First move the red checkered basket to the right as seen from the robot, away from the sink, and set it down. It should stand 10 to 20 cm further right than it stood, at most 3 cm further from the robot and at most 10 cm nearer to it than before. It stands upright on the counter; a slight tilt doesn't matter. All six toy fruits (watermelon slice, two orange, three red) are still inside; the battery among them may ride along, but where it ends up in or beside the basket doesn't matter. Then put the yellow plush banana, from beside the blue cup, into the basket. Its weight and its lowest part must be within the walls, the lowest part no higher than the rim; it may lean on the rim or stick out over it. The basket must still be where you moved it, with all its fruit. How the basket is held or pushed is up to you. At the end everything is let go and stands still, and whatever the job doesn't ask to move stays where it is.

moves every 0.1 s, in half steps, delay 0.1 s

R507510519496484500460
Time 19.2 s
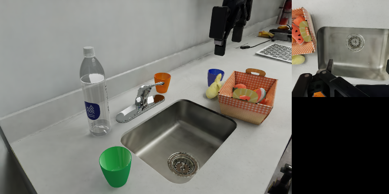C531 R549537363512599508433514427088e634450284

R515520537492470499460
R521528558490456501460
R522534570488448501469
R522536574488444501479
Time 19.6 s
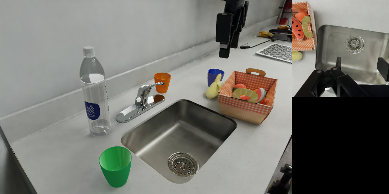C531 R553540368512599505447511416054e633449287

R520536574488442501489
R516532576488442501500
R514530577488442501500
R512526579488442501500
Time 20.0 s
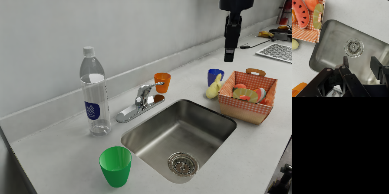C531 R557546378511599502472505404043e630449292

R511526581486442503500
R511528583486444503500
R511530585486444503500
R513534591488446503500
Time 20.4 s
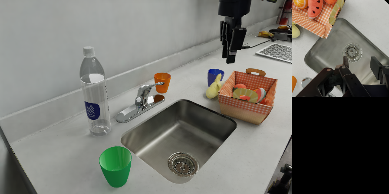C531 R562551387512599498500498400043e626450299

R514536595488448503500
R509530581490460503500
R509532581490458503500
R511534583490454503500
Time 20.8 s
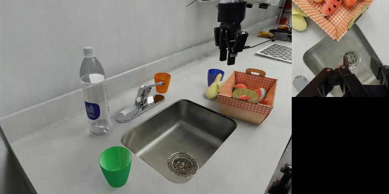C531 R565557398513599494523491403043e620452307

R511536583488448503500
R513540583488446503500
R512542577488444503500
R510538569488446503500
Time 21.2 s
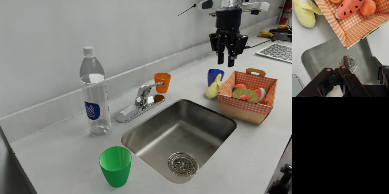C531 R569563407514599492548486413043e615454314

R504526552490460503500
R500522544492462503500
R499518536492464503500
R499516532492466503500
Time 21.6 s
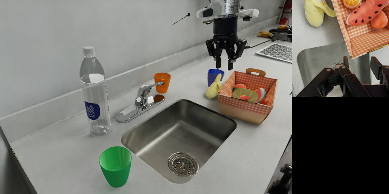C531 R571568412516598490564482426043e611457320

R498512526494474504500
R498510522494476504500
R497510518494478504500
R497512518494476504500
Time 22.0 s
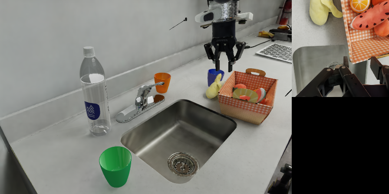C531 R572571414518598489573479435043e609459322

R497512516494476504500
R497512516494476504500
R497506516496482502500
R495502516498490502500
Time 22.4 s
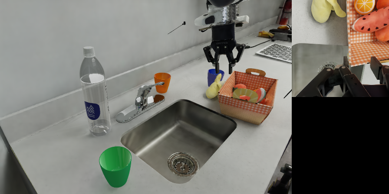C531 R573573414519597488579478443043e608459323

R495498516500494502500
R495496514
R495494514
R495494514
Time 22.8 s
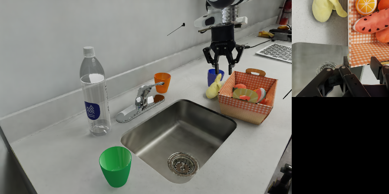C531 R572573414519597488580478445043e608460324

R495496512
R497498508
R500500504
hold
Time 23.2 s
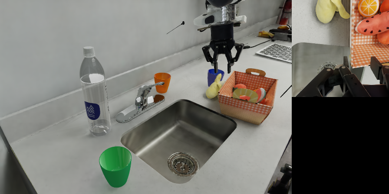C531 R572573416518598488581479445043e608460325

hold
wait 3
R502528496
R506558495498498500500
R506562496
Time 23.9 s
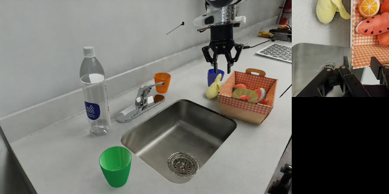C531 R572575416519597488581478446043e607461326

R511580493
R513588491
R511568489
R509562487
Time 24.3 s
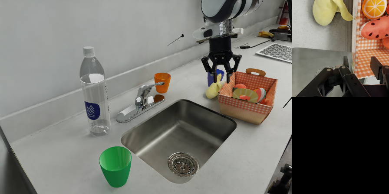C531 R574586416520597487581476447043e605463329

R507554487
R505544488
R505536488
R503524490
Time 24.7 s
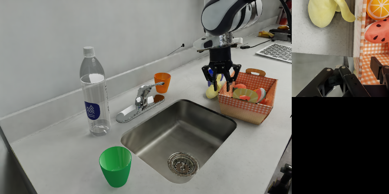C531 R575593415520597487581476447043e604465331

R501516492
R501510492502500504460
R499508492502500504460
R498506494502500504462
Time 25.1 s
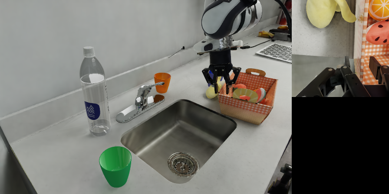C531 R575594415520597487581476447028e604465332

R498506494502502504472
R498506494502502504483
R500506494502500504493
R500506494502500504495
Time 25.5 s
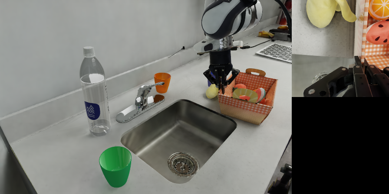C531 R575594415520597487581476447006e604465332

R500506494502500504495
R500506494502500502495
R500506494
R500506494
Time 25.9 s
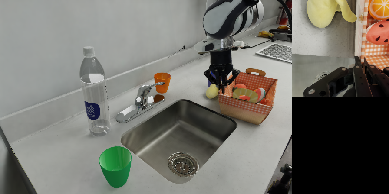C531 R575594415518598488581478446006e604465331

R500506494
R500506494
R517490487
R534474483
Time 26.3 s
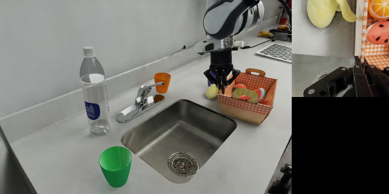C531 R575594415518598488581478446007e605464331

R559462491
R582452501498504500494
R576456504
R578464524498506498495
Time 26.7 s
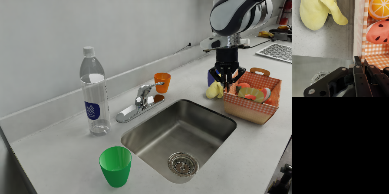C531 R583591414516598488581480445006e608462329

R573468540500506496495
R564472547500506496495
R565472559498506496495
R566474572498506496495
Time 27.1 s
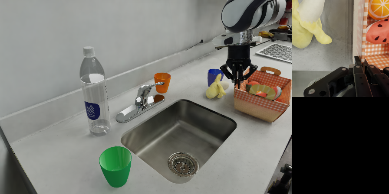C531 R593590419515598488580480443006e611462330

R562478573498506496495
R560484573496508494495
R553488564495506494495
R545490558495506494495
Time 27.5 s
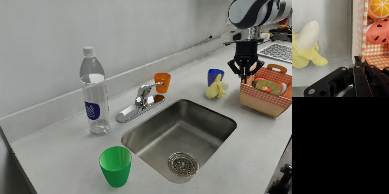C531 R602589427514598489578482440006e613464333

R530490545495504494495
R523496534495502494495
R516502527495502494495
R514504523495502494495
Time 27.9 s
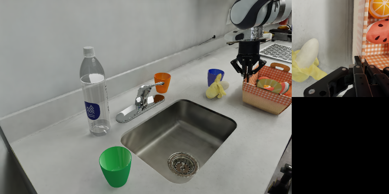C531 R606591432514598489577482439006e613466337

R514502521495502494495
R514506519495500494495
R515508517495500494495
R515512517494500496495
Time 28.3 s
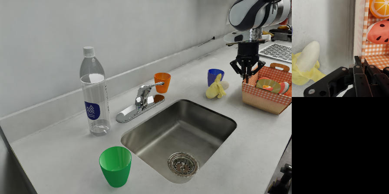C531 R606592432515598488577481438006e612467338

R515518515494500496495
R515520515494500496495
R515518515494500496495
R515516513495500494495
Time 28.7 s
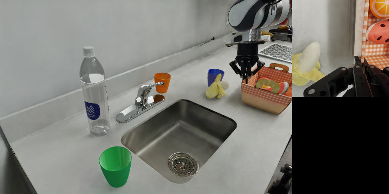C531 R605593433514598488576481438006e612467339

R517514513495500494495
R517512511494500496494
R517510511494500496494
R517510511494500496494
R517510511494500496494
R517510511494500496494
R517510511494500496494
R517510511494500496494
R517510511494500496494
R517510511494500496494
R517510511494500496494
R517510511496500496525
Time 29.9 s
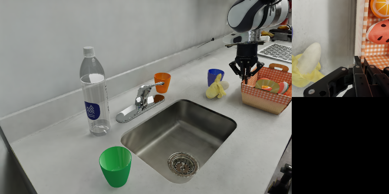C531 R605593433515598488576481438006e612468339

R517510511496500496525
R517508511496500496523
R509500515496500496513
R499490514
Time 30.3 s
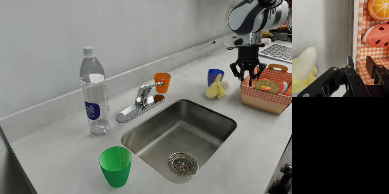C531 R608596433516598486576479438031e612469341

R493486507
R494486500
R495490494
R497496492
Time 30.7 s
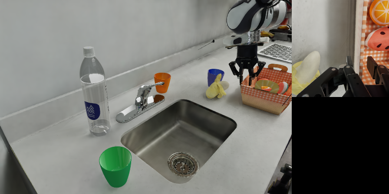C531 R607594435516598486576479439031e611470342

R499498492
R502498494
R504498496
R500476500502502498509
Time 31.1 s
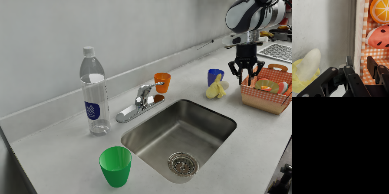C531 R607594435516598485576478439031e611470342

R496454504502500498509
R475428510504500498540
R461408517506500496540
R438430519513498491540
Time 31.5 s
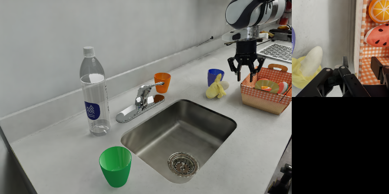C531 R604588436516598486577479440054e610469340

R422460522519496488534
R426488516519496486525
R426508518519496486515
R434516525521496488506
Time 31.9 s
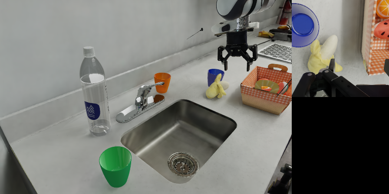C531 R593582438523597493578478441088e607468337

R440520527521496490500
R448522528519498491500
R456520528517498493500
R462516527514500495500
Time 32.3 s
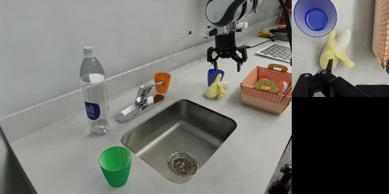C531 R585584439528596501578478442088e603469337

R468514527514500497500
R472512526512500497500
R474512524512500497500
R474512524512500499500
